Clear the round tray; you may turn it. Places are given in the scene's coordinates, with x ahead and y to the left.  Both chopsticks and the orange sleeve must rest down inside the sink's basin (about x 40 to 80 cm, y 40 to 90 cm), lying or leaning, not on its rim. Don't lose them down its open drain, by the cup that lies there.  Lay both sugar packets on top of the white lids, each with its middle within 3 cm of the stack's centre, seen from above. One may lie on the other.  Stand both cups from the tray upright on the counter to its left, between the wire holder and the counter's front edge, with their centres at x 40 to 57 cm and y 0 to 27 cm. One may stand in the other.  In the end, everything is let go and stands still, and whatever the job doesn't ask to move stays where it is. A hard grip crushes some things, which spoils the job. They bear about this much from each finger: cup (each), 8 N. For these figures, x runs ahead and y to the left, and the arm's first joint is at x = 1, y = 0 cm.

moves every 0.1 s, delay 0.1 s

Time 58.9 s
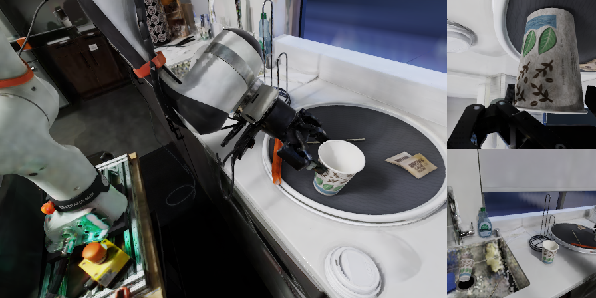C542 R544594332572558461548500588076e425472342

hold
R502504500499500500508
R503508501499500500508
R504512502500500500506
R506515502
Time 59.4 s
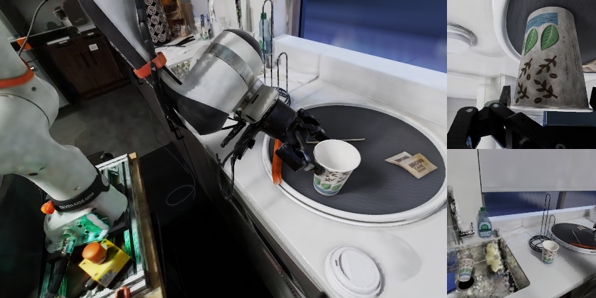C542 R543595332571558461548500588084e425473343

R508519502
R508521502
R508521502
R508515502500500497500
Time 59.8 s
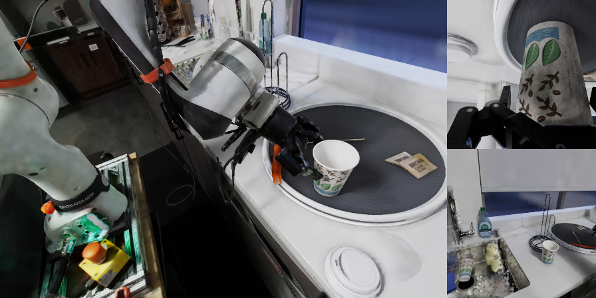C542 R543600332570560461548501588084e428474343

R509513502500500496500
R509510503500500496500
R509510504500500496500
R508510504500499496500
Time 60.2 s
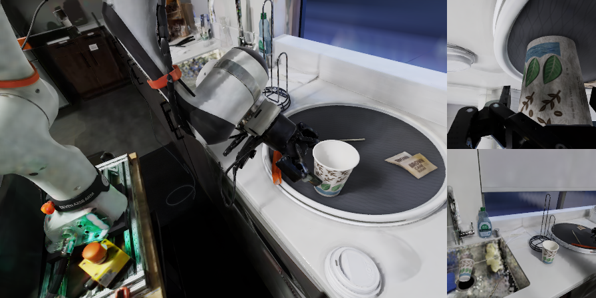C542 R543605331569560460548502587084e432476345

R508510504500499496500
R508510503500499496500
R508507503500500496500e510506495
R508504503501500496500e508504495
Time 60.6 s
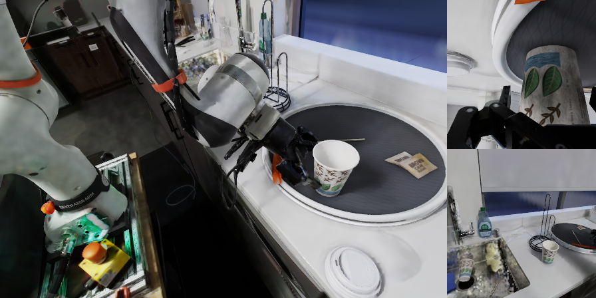C542 R544607332570560460548502588084e434477345

R507502502501500497500
R507500499501500497500
R507500499501500497500
R506500500501500497500
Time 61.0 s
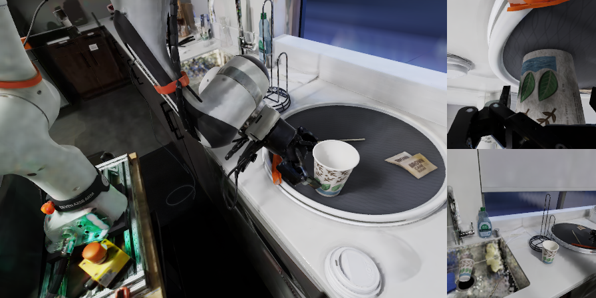C542 R544608332570559460548502587084e435478345

R505501500
R504501500
R502501500
hold
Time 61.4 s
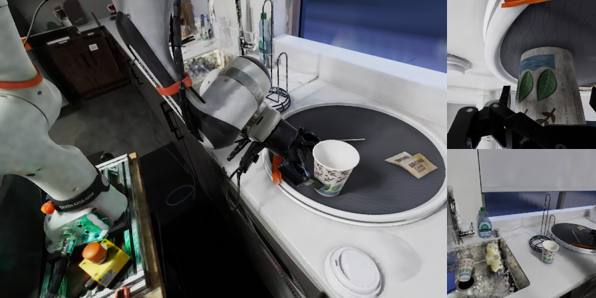C542 R545608332571558460548500587084e435478344

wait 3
R501499499
R503498497
R504498496
R504498494
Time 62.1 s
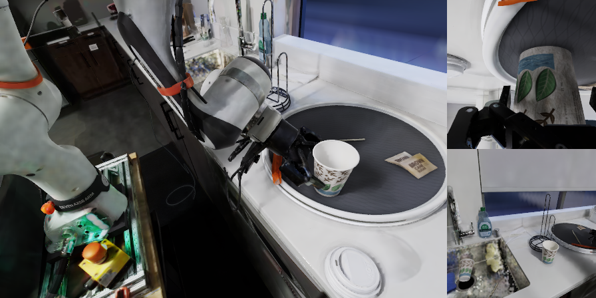C542 R546608332572557460549500587084e436479344

R503499496
R501500497
R500501499500499501491
R500501500500499501491
